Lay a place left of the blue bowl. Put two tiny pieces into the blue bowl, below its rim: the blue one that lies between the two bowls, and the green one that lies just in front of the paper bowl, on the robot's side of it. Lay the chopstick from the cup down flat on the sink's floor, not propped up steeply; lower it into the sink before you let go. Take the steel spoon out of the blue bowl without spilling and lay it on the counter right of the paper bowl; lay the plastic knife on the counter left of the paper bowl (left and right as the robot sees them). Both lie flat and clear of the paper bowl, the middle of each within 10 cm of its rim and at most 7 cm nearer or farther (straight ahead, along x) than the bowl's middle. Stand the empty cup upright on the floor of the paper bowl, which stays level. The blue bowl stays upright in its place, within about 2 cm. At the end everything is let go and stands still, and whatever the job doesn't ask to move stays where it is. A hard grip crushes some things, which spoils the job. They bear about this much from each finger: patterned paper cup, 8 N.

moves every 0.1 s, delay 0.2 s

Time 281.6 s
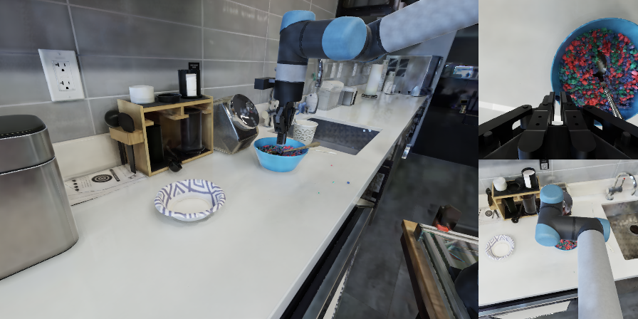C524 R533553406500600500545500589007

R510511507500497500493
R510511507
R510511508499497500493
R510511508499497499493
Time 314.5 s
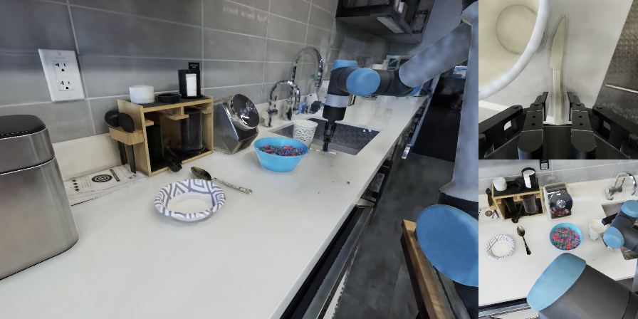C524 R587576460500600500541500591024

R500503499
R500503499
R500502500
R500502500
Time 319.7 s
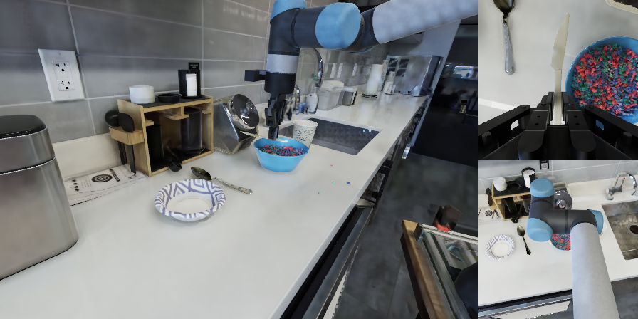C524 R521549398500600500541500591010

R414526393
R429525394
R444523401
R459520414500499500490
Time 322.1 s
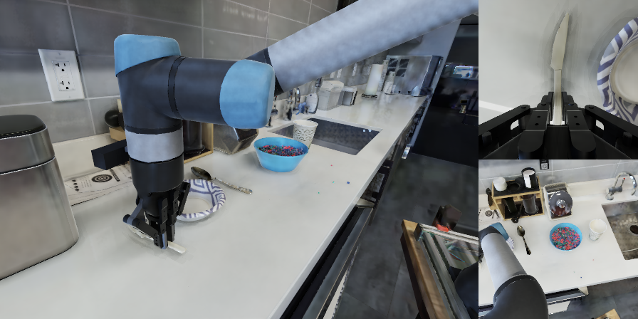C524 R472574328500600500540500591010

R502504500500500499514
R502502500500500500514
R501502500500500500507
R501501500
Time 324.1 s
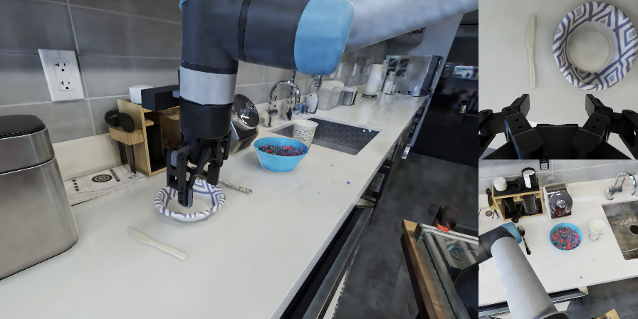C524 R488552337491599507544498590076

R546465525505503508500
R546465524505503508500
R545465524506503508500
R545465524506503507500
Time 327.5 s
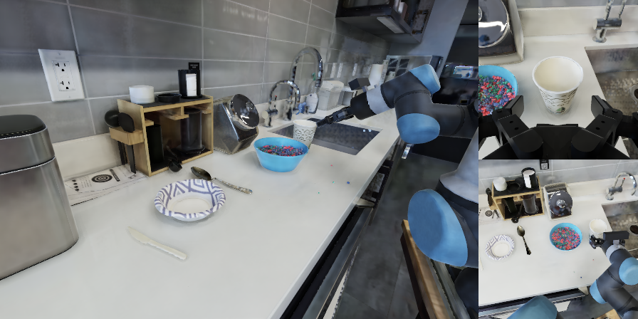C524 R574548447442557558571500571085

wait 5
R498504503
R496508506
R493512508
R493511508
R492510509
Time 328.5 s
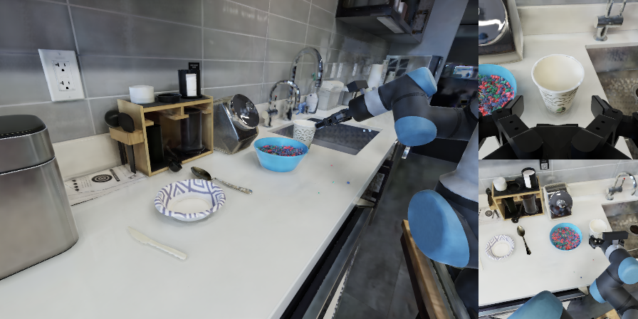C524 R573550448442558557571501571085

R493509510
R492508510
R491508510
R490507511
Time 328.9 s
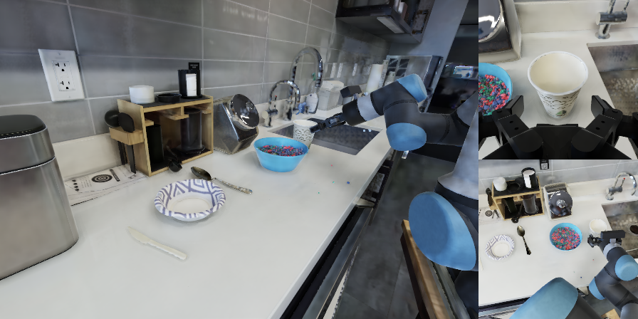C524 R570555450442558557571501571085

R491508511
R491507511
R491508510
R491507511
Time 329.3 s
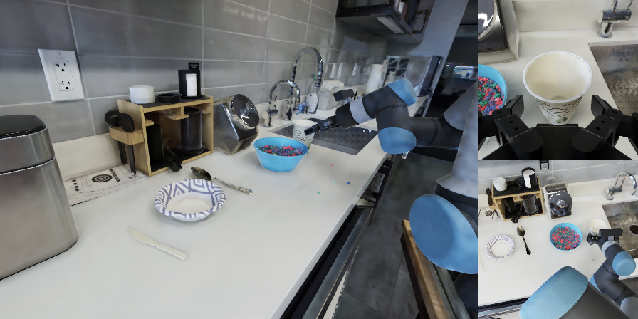C524 R567558454442558557571501571085

R492507510
R493505508
R494503506
R497501504
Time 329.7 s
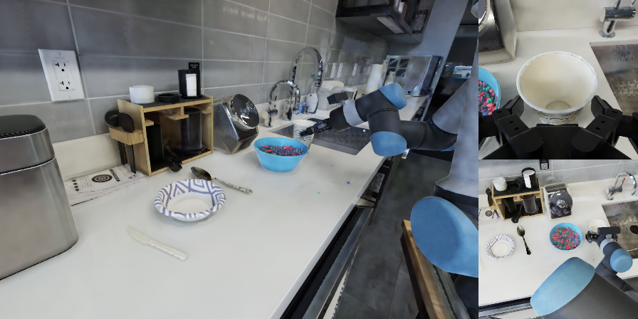C524 R564561457442558557571501571085

R499499503
R500499502501500500494
R500499502501500500494
R500499501501500500494
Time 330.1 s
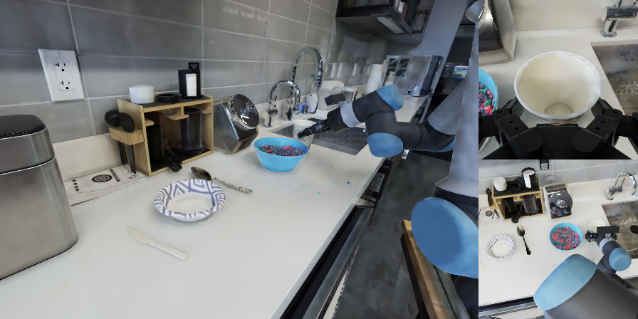C524 R563562457442558557571501571085

hold
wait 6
R500493501
R500487501
R500478500
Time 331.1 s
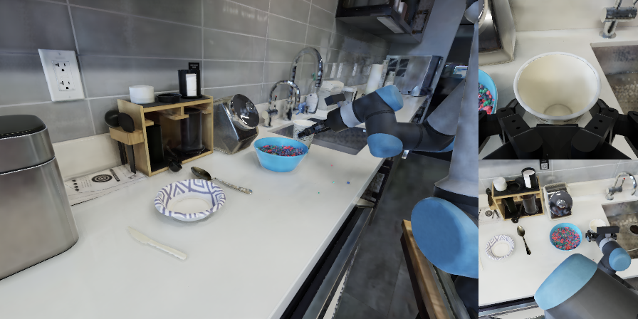C524 R563562458442557558571500571079

R500474500
R496461492
R493452485500498500500
R487451468500496500500
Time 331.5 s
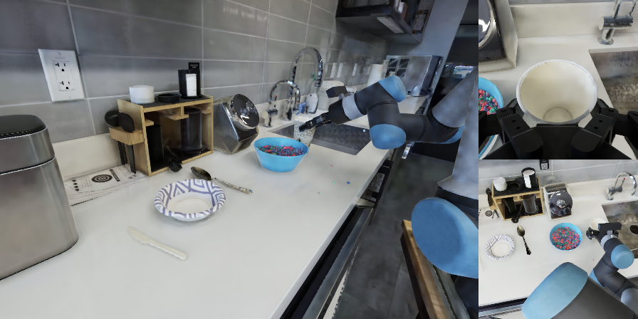C524 R563554458442557558571500571079

R483458458500494500500
R479463449500494500500
R478464449500494500500
R479465449500495500500
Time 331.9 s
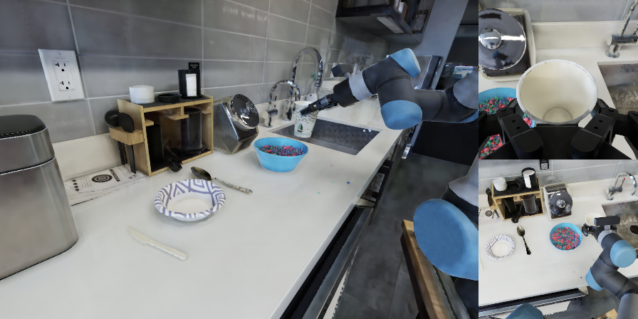C524 R558538446439557555567500574079

R479466450500494500500
R484474460500495500500
R487481469500496500500
R494491484
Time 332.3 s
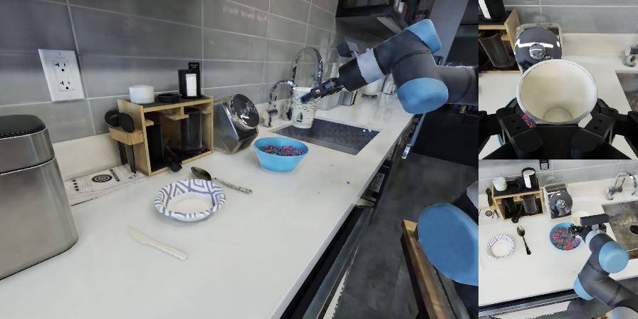C524 R551525428435557551562500579079

R497497492
hold
hold
R500502499
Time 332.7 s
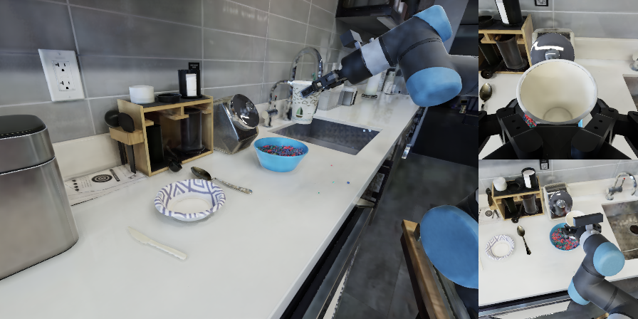C524 R549521423434557549560500580079

R500502499
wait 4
R496501499
R485505495499498499500
R468510490499496499500
R451514483499494498500
R437518476500493498500
R426521466500491498500
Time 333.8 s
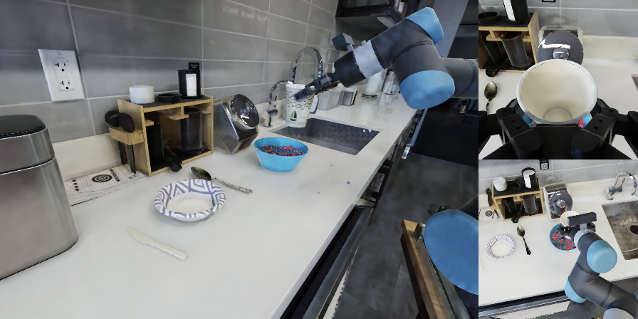C524 R542524420433559546557500582079

R418524456500491499500
R414526445500490500500
R416528435500491500500
R420528427501491501500
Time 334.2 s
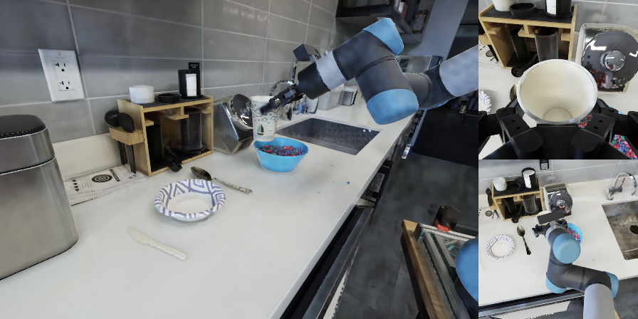C524 R516532405430560539548499588079

R429526423501492502500
R439524425501492502500
R452521433500493502500
R465516446500495502500
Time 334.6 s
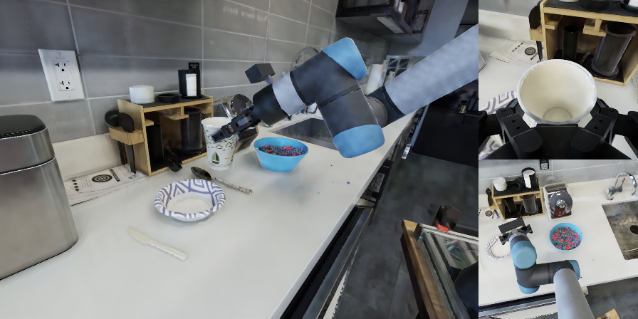C524 R489543378425559531538499593079

R479510466500497502500
R491504485
R497500498
R498499501
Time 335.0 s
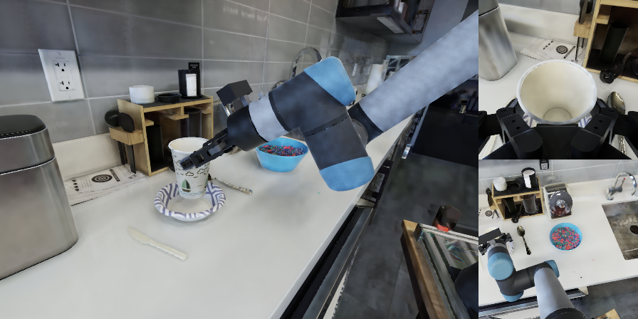C524 R478548360423558526532500595079

R498499501
R499499501
R499499501
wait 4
R500506501
R500512501
R500516500
R500517500
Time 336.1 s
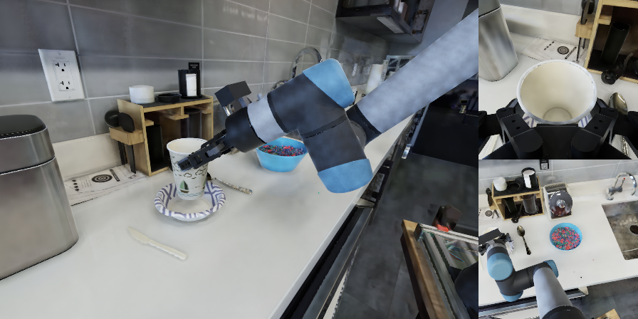C524 R478549359422557526532500595079

R501518499
R501519499
R502516499
R501514499
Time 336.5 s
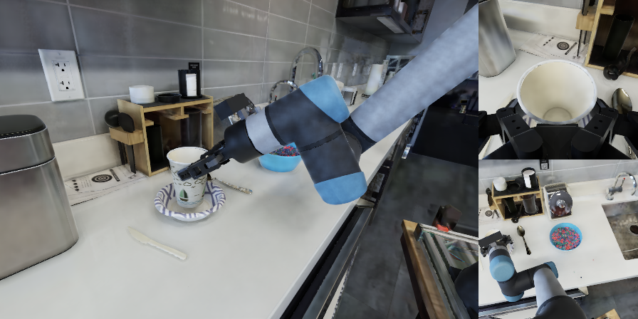C524 R477554360422557526532500595079

R502512499
R501512499
R502509499500500499506
R502505499500500499506
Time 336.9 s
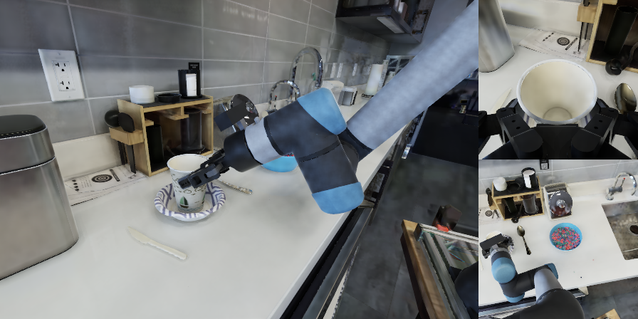C524 R477559360422557526532500595079

R502503499500500499506
R501502499
R501502499
R501501499
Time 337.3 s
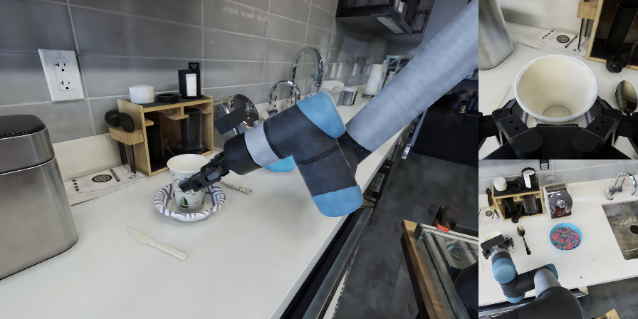C524 R477560360423557527532500595085

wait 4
R509493496
R518487493
R526480490
R528478490
R530471490
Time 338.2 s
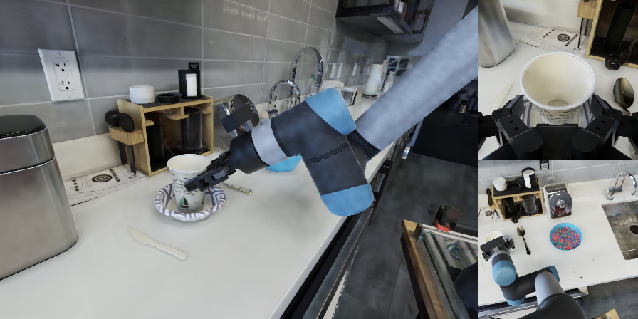C524 R481558358423558526532500595085

R530465490
R527456491
R524450492
R518456494
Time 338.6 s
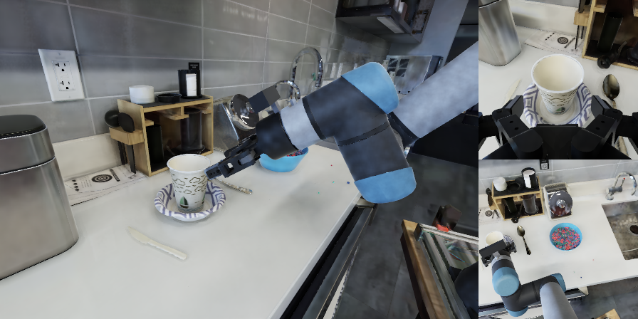C524 R492547354423558526532500595085

R514466496
R506483499
R502491501
R499498502
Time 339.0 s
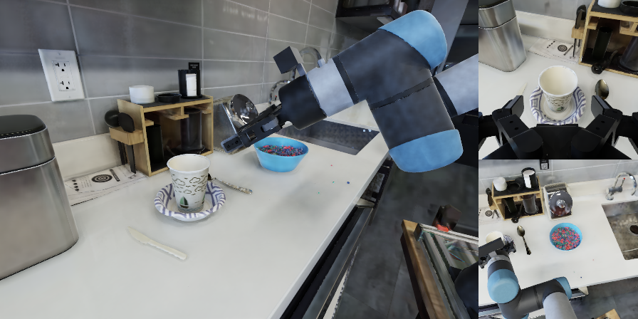C524 R499534352423558526532500595085

R499497502
R499497501
R500498501
hold
hold
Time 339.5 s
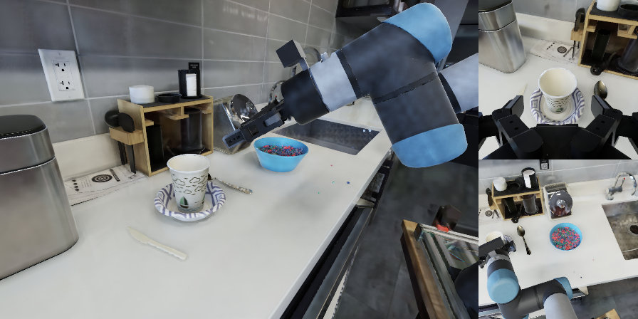C524 R499532352423558526532500595085

hold
hold
hold
hold
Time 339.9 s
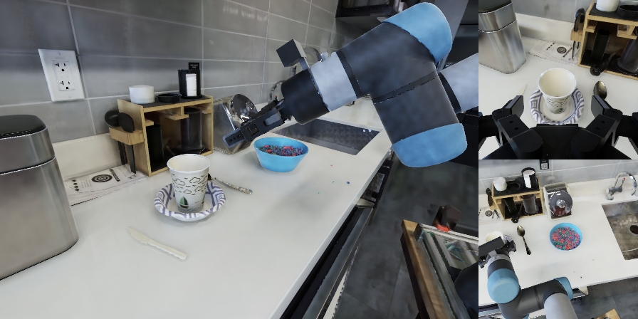C524 R499532352423558526532500595085

hold
hold
hold
hold
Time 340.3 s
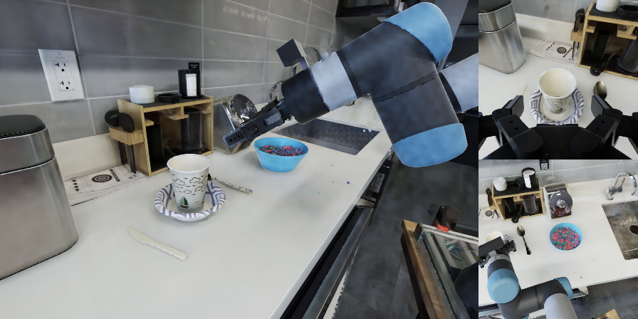C524 R499532352423558527532500595085

hold
hold
hold
hold
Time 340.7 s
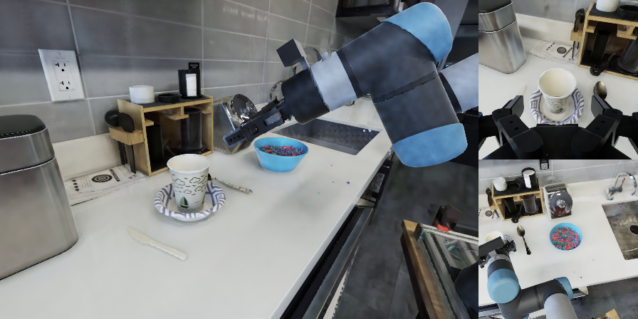C524 R499532352423558527532500595085

done
